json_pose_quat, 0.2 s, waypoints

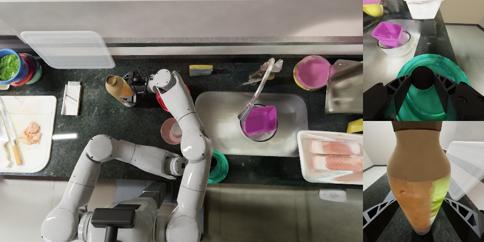R 560 97 185, -2 90 -43, 100 2 0, 83. L 231 -351 33, 9 -74 -67, -99 -12 0, 49. Camera 242 -198 1173, 17 1 -98, 3 -100 -1
{"right": {"position": [0.560, 0.097, 0.185], "rotation": [0.382, -0.592, -0.604, -0.373], "gripper": 0.083}, "left": {"position": [0.231, -0.351, 0.033], "rotation": [0.271, 0.684, -0.605, 0.304], "gripper": 0.049}}

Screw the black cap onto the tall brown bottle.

{"right": {"rotation": [0.382, -0.592, -0.603, -0.373], "gripper": 0.068}, "left": {"position": [0.230, -0.350, 0.047], "gripper": 0.035}}
